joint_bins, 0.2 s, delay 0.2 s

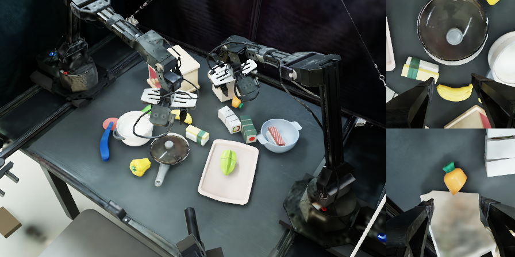R joints -24 26 -5 -14 67 -165, 233 -49 84, 22 -6 -97, -82 53 -21, 55. L joints -7 22 -10 1 78 58, -40 11 136, 3 0 -100, -41 91 -1, 44. Camera -605 -449 915, 55 37 -75, 57 -82 1

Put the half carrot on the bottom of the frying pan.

128 128 128 128 128 128 234 128 129 128 128 126 129 186
